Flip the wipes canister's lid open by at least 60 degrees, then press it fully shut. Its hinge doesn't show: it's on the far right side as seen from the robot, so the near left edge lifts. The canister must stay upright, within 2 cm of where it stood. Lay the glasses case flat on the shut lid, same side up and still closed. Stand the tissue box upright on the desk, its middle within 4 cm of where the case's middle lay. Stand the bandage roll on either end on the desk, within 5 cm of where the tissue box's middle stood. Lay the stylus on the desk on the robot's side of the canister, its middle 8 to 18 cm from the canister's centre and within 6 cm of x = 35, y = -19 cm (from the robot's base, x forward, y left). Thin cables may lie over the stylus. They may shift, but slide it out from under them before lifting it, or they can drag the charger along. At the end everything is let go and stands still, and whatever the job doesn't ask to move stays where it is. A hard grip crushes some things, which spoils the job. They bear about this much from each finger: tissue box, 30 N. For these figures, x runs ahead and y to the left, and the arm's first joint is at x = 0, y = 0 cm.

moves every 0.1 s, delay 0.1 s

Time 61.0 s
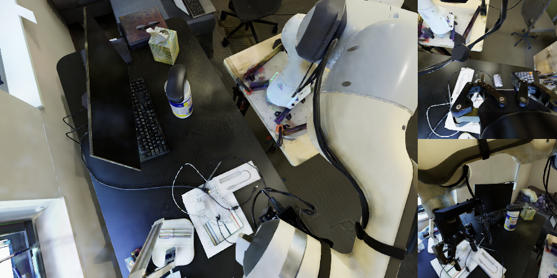C574 R563654230551579534560497420076e567566314

R510535476505498497500
R509540479505497498500
R507543482506497498500
R506547484506496498500
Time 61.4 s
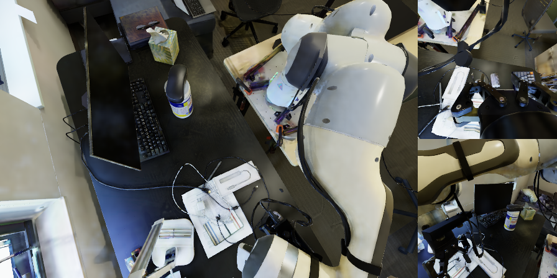C574 R566663225552577537562497421076e565575307

R505541487505497499500
R503544490505496499500
R501547493505495499500
R500548495505494499500
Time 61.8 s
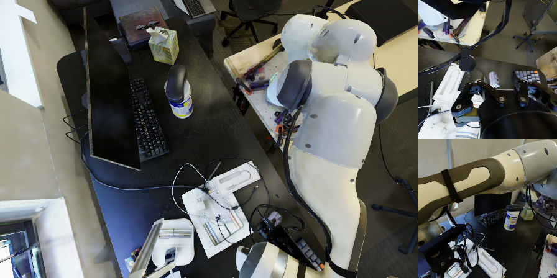C574 R568675222553574541563498423076e564587301

R500544496504495499500
R500540497503495499500
R500535498503495500500
R500529499503495500500
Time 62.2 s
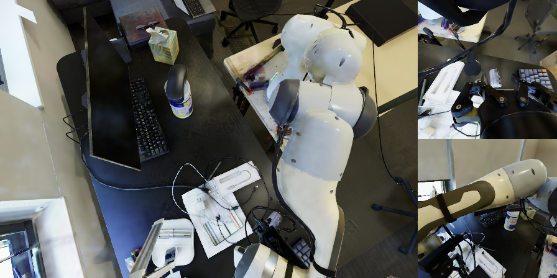C574 R568686221553572544566498425076e564597298

R500526499503496500500
R500523499503496500500
R500521499502496501500
R500519500502496501500
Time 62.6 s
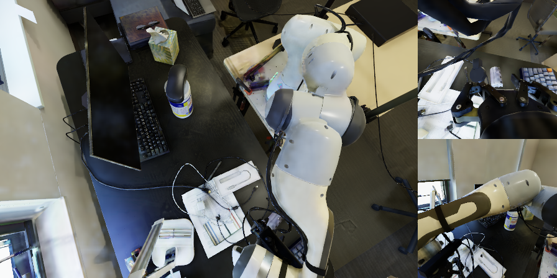C574 R567691221553571546567498426076e563604296

R501518500502497501500
R502518501502497501500
R501517501503497501500
R501515502503497501500e503527496
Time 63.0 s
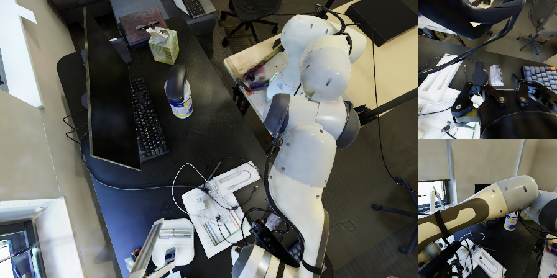C574 R567694221553571547568498426076e563608295

R501512502502497501500
R502511501502498501500
R502508502
R501508502
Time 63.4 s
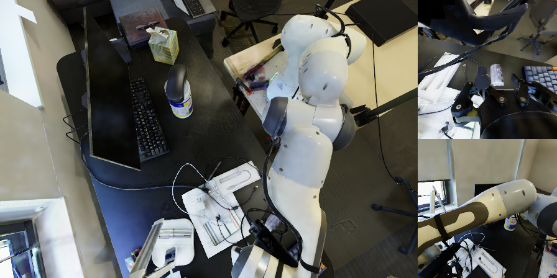C574 R567696220552571547568498427076e564611295

R501508503502498501500
R502507502
R502506500
R501503500
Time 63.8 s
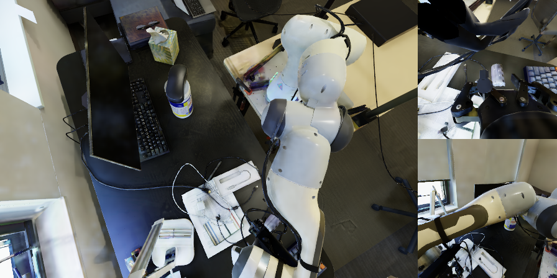C574 R568697221551570549570500428076e564613295

R500500499
R500498499
R499497500
R500498500
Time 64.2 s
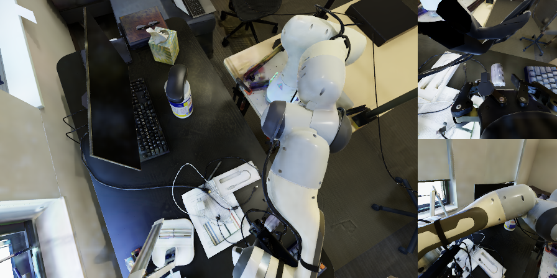C574 R568698221551571549570500428076e564614295

hold
hold
hold
R505508498500499500500
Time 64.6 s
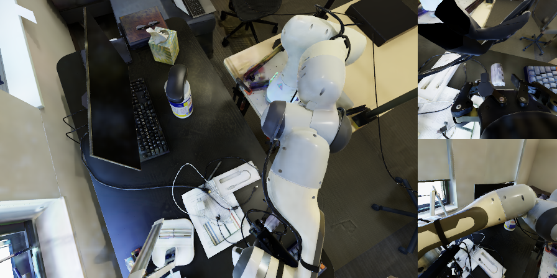C574 R568698221551571549570500428076e565615294

R510516496500497500500
R513527498
R514535500e507519497
R511537503
R508535503
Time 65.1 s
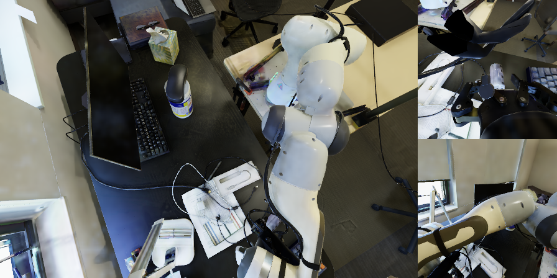C574 R571704221550570552571501430076e566619294

R506528503
R504523504
R504518503
R503515503
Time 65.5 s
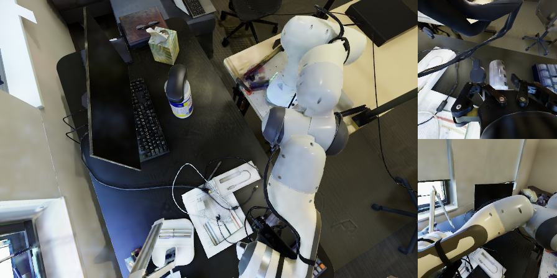C574 R573712223550570552571502429076e567620294

R502510501
R501506500
R501503499
R500503499497499500500
